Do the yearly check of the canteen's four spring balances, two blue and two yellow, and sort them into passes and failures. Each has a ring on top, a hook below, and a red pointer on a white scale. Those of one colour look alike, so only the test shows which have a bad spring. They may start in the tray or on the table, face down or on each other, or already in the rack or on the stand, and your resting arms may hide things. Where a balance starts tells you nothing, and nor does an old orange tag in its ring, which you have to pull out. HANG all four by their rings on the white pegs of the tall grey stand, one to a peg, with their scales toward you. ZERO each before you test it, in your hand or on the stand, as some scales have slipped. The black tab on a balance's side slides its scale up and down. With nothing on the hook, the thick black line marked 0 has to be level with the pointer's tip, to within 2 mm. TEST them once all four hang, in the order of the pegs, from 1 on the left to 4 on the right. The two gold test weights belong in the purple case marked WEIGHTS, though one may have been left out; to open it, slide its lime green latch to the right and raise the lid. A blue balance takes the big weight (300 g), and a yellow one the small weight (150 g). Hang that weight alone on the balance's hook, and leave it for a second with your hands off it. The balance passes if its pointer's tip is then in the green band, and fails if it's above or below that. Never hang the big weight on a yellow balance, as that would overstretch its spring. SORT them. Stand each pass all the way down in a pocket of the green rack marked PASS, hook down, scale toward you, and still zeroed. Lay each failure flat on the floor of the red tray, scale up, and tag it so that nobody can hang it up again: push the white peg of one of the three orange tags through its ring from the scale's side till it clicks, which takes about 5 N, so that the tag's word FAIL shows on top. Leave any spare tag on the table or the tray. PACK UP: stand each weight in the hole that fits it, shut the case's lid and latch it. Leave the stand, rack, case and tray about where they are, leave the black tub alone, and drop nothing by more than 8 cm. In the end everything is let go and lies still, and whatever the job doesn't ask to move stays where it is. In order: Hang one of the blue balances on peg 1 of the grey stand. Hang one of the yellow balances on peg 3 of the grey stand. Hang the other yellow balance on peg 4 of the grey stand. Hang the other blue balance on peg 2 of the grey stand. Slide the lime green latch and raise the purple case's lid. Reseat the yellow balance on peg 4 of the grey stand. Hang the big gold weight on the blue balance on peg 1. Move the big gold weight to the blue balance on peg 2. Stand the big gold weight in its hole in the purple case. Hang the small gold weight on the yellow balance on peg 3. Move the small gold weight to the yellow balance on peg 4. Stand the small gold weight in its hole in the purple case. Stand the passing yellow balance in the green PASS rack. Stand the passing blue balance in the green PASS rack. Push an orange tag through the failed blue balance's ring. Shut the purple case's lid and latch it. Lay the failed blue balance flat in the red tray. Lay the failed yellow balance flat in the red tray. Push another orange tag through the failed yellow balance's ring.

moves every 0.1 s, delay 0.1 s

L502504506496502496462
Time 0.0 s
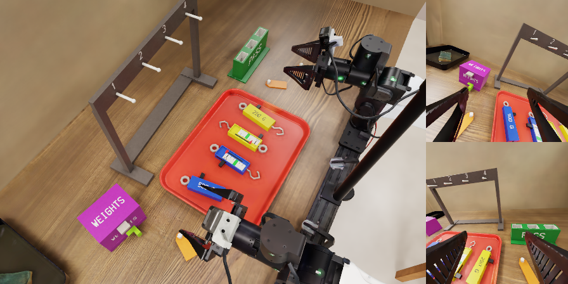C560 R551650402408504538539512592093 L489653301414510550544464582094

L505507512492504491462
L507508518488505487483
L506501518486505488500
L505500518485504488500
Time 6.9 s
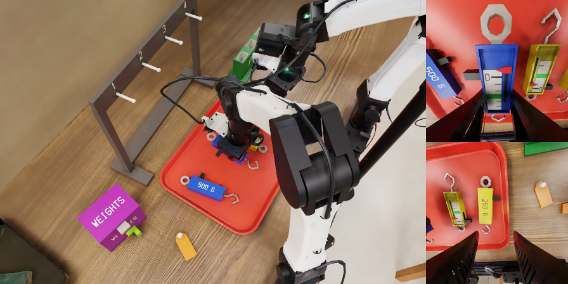C560 R546676389492600502564504577056 L515687351495600505561498579036

R488503490491503487500 L475461500512497520490
R485509488490503485500 L471462498513497523490
R484514486490504485500 L470462496514496524490
R485517486493503491500 L469462494513496525490
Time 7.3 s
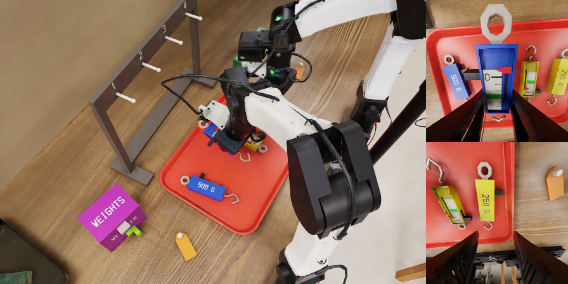C560 R544680386514599491566498575056 L508676353475595521560498580036

R486519487496503497500 L469463492512496525490
R488511492 L469462492512497526490
R492505496 L469462492511497526490
R495502498 L470462491510497526490
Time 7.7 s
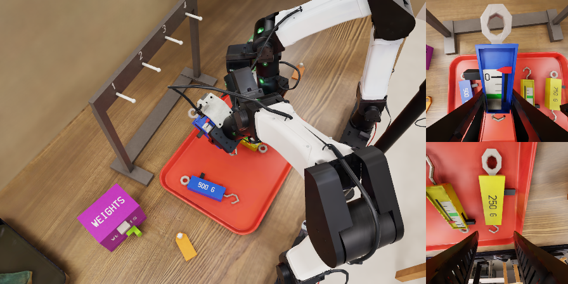C560 R542685383517598488567497574056 L501668354457584533558497582036

R495502498 L470462491510496526490
R495502499 L470462489510495525490
R495502499 L470461488510495525490
R496501499 L470461486509494525490
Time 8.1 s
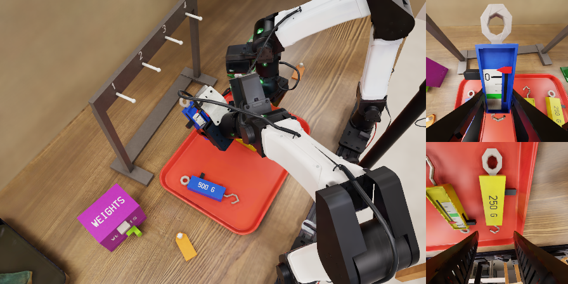C560 R542685383517598487568498573056 L493659355439565544557497582036

R496500499 L471461486508494525490
R496499500 L472461485508494525490
R497498501 L474460485508494525490
R497498501 L475460484508493524490
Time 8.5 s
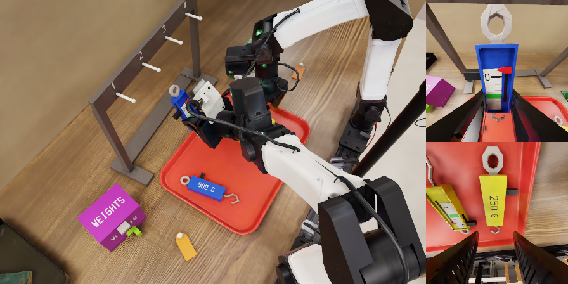C560 R542685383518598487568498573056 L485649356424540551554497584036

R498498501 L477460484507493523490
L484472485503494516490
L486478486501495514490
L486480489502495514490
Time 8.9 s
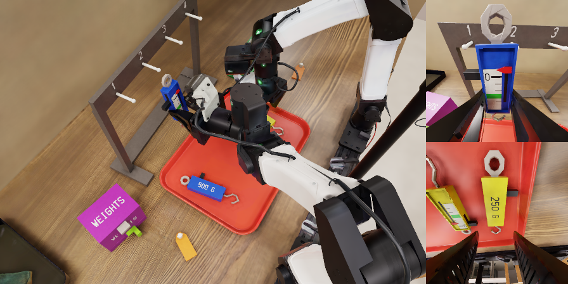C560 R541685383517598487568498573056 L479638355416517551551496586036

L485480490502495513490
L488488491500496510490
L488492491499497507490
L488494492498497505490
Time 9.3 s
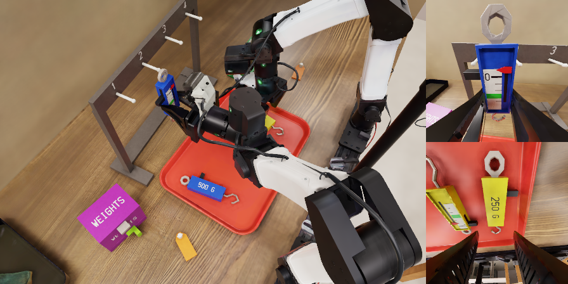C560 R541685383517598487568498573056 L475632354413503548548497587036

L488494494498498504490
L489492495499499503490
L490489497500500504490
L490486498501500504490
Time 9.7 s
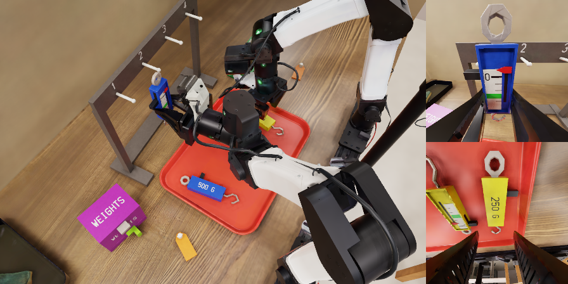C560 R541685383517598487568498573056 L472634352411503546546499589036

L492486500502501504490
L494485500502501504490
L496483500502501504490
L497483500502500503490
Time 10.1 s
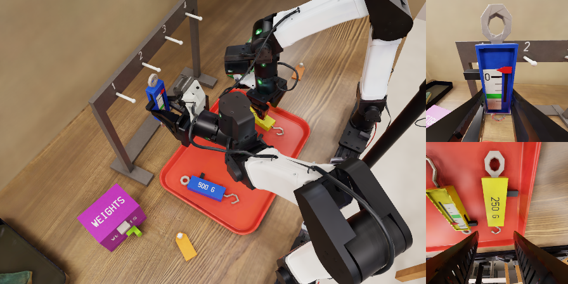C560 R541685383517598487568498573056 L470635352411503546546500589036

L497483499502500503490
L497483499502500503490
L498484499502500503490
L499487499502500502490
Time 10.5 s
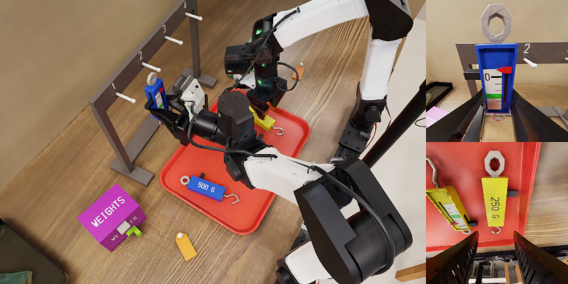C560 R541685383517598487568498573056 L470633352411502546546500589036

L500490499
L500492499
L501495499
L500498499
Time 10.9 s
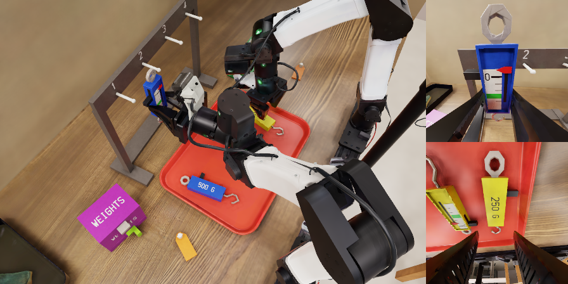C560 R541685383517598487568498573056 L470631352411500546546500589036

hold
hold
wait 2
R501511498499499501500 L496501503
R503522496 L491501505499501500490
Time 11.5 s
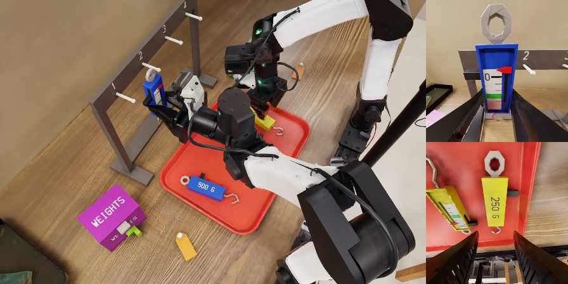C560 R541685383516598487568499573056 L470630352411500546546500589036

R509531494498499499500 L488503507
R518536492497499496500 L488509509497502498490
R518533492497499495500 L493513509496502498490
R519528492497499493500 L497512507497501498490
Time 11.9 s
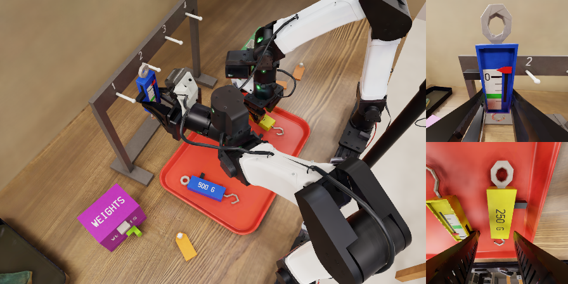C560 R539692383510599487568503573056 L466628353412499547547499588036

R517520493498499494500 L498510505
R515514494498499494500 L498510504
R514511495498499495500 L499511504
R513510495498500495500 L499511504
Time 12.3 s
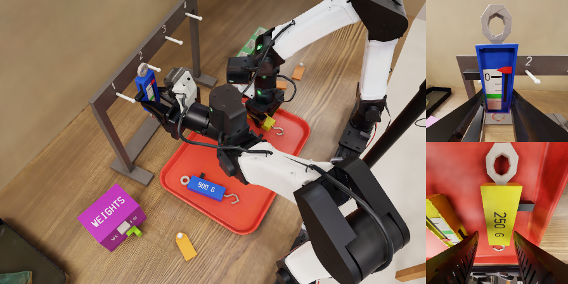C560 R540695382511598486568503573056 L466628354412500547547500588036

R513510496499500495500 L499509503
R513510496499499495500 L500505502
R510509497499499496500 L500502501
R506506498
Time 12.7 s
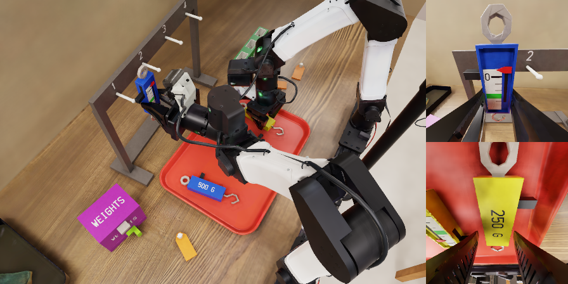C560 R542697381513598486568501573056 L466631354412501547547501588036

R503503499500500499469 L493500504
R501500499500500500469 L486500508
R497485500500500502486 L485500508
R493471501501500504490 L487500505
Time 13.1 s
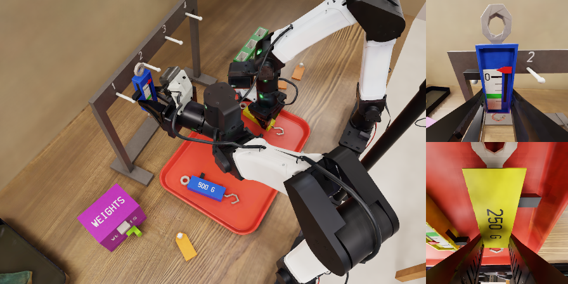C560 R543698381515598485568501573036 L463631356412502547547501588036

R488461502501500506490 L491499503
R482451509505500514490 L494499501
R484447515508500518490 L497500500
R490454515509500516490 L498501499
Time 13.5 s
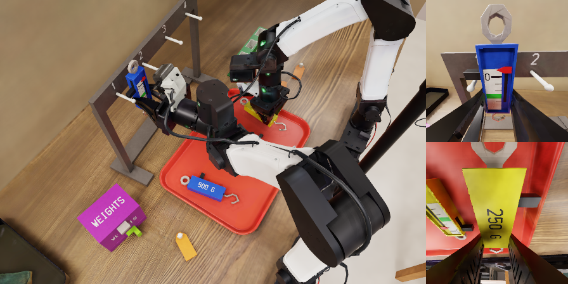C560 R543690381512598486568502574036 L461631358412501547547501588036

R496461521512499516490 L498501499
R502466526515499517490 L498501499
R508467531518499518490 L498500499
R509468534519500519490
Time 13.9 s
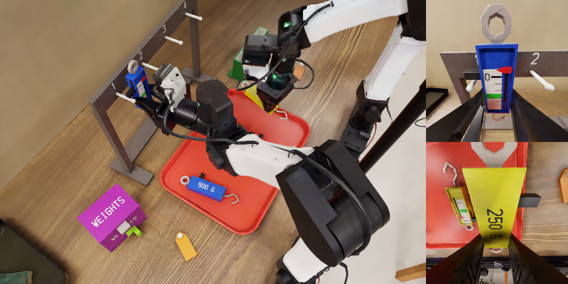C560 R543679384496600495566507575036 L461631358412502547547501588036

R509469535520500518490
R510470535520500518490
R510470534520500518490
R511469534520500517490
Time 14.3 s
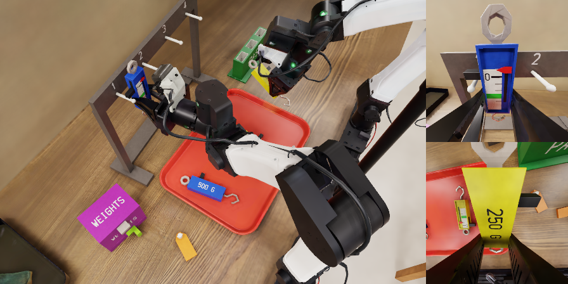C560 R546670392475596511565508576036 L460631357412502547547501588036

R511469533521500517490
R511469532521500517490
R512470531521501516490
R513470531520501516490
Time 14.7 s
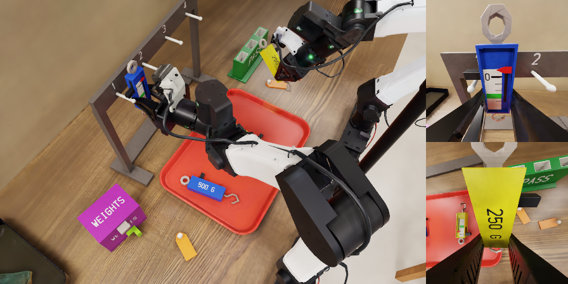C560 R548662400455585528563508577036 L460631357412502547547501588036

R513470530520501515490
R513470528520501515490
R512469526520501515490
R512471523519501514490
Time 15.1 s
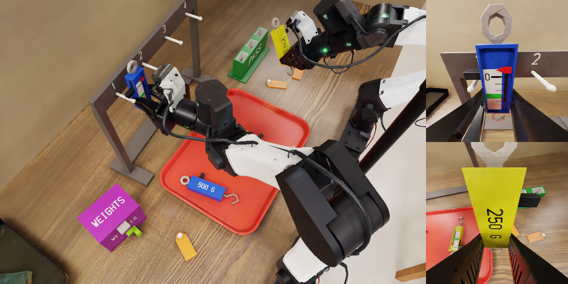C560 R551653409439565544563506578036 L460631357412502547547501588036

R509478516514500509490
R507481512512499507490
R505481511511499508490
R506482510510500508490
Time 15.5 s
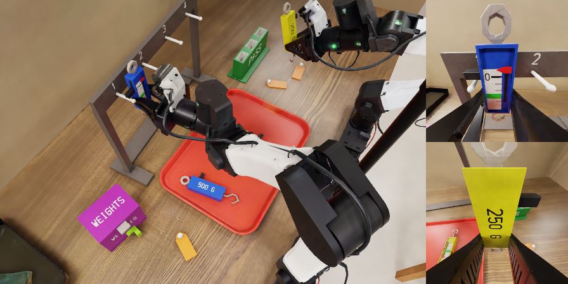C560 R553647414433552553563502578036 L460631357412502547547501588036

R506483508509500508490
R504485506508499506490
R504486505507499505490
R504485505507500505490
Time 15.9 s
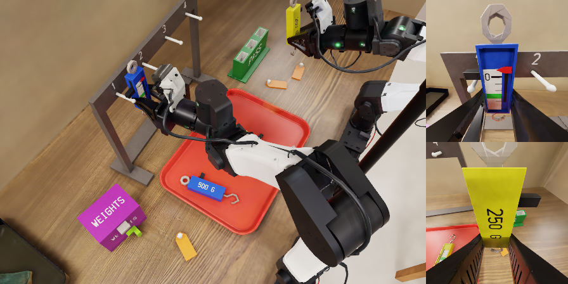C560 R554644416430544556563501578036 L460631357412502547547501588036

R504485506507500506490
R505485506507500507490
R504488504505500505490
R503491502504500503490
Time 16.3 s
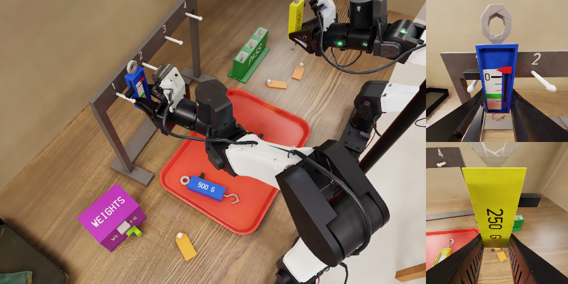C560 R555642418428538558563501578036 L460631357412502547547501588036

R502491501503500502490
R502491502503501502490
R502491502503501502490
R503491502503501502490
R502492502503501502490
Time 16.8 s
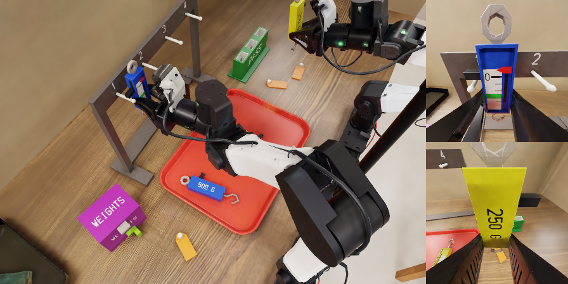C560 R555641417427537558562500578036 L460631357412502547547501588036

R502494502
R501496501
R501498501
hold
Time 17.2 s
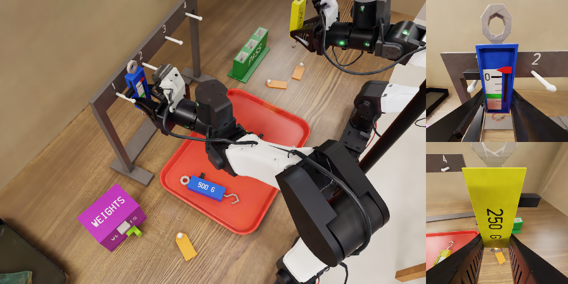C560 R556640418427535559563499578036 L460631357412502547547501588036

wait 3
L500504500499500499490
L500507500497500498490
L500509500497501498490
L500508499497500498490
L500509499497500498490
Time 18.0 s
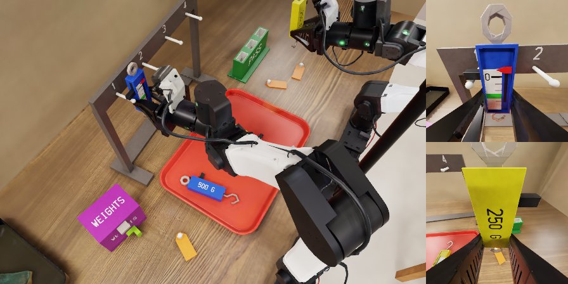C560 R556640418427535559563499578036 L460633357412505547547502588036

L501510500496500498490
L501509499497500498490
L501508499497500498490
L501507499
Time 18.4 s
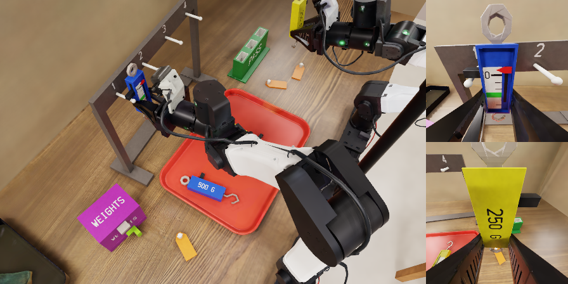C560 R556640418427535559563499578036 L460634357412506547547503588036

L501506499
L501505499
L501505499
L501505499
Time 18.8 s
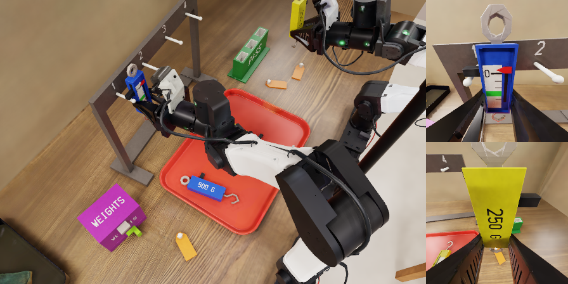C560 R556640418427535559563499578036 L460634357412507547547504588036

L501504499
L501504499
L501504499
L501504499
L501503499
L501503499
L501503499
L501503499
L501503499
L501503499
L501502500
hold
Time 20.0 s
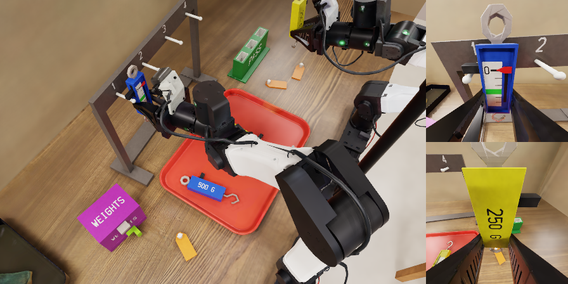C560 R556640418427535559563499578036 L460635357412508547547504588036

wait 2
L500492500503500502490
L500485500506500505490
L500479500508500506490
L499476501509500506490
L511473507508501505490
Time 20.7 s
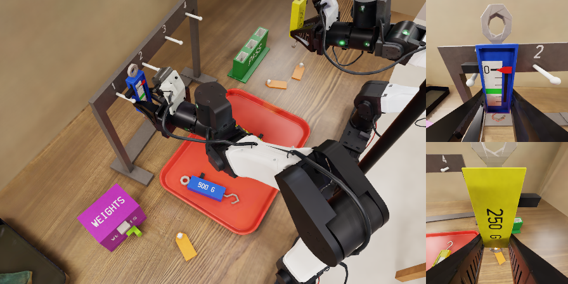C560 R556640418427535559563499578036 L460633357412503547547502588036

L523469514508502505490
L532471505507502504490
L534471492507500504490
L527478480506498503490
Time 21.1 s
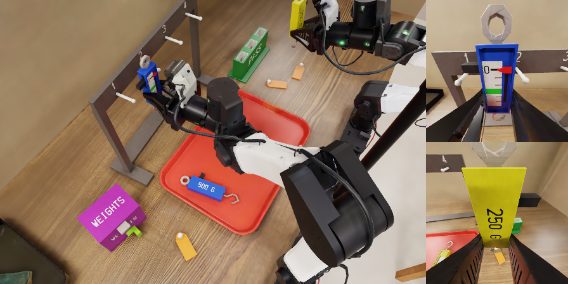C560 R556640418427534559563499578036 L468630360414501551551500586036

L521488478504497502490
L509506480502497501490
L499517481501497501490
L492524482500497500490
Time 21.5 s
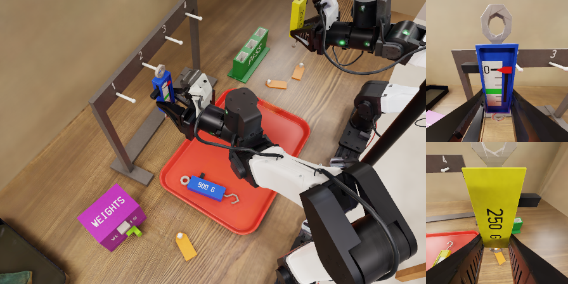C560 R556640418427534559563499578036 L474631354413500550550500587036

L492518487
L491519489
L493515492501500500490
L492517492
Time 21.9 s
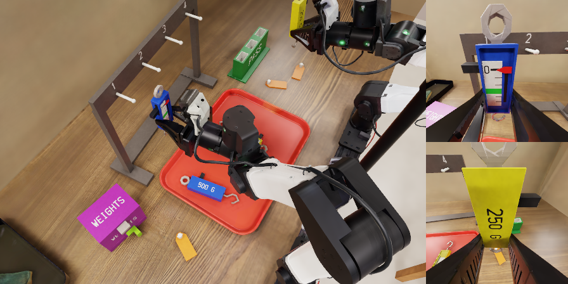C560 R556640418427534559563499578036 L472640348412501547547501588036

L494515494
L495509496501501500490
L496506498
L494500500
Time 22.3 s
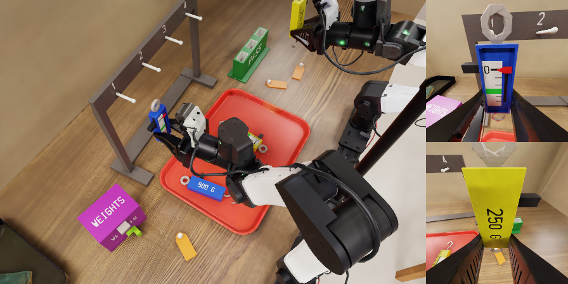C560 R556640418427534559563499578036 L470647345411504546546502589036

L491497501
L490495502503501502490
L490493503503501502490
L489491504503501502490
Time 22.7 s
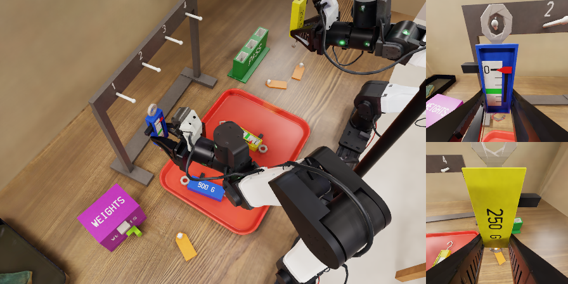C560 R556640418427534559563499578036 L468650344411505546546503589036

L490489505503501502490
L492487506504501503490
L494484507504502503490
L494483507504501503490
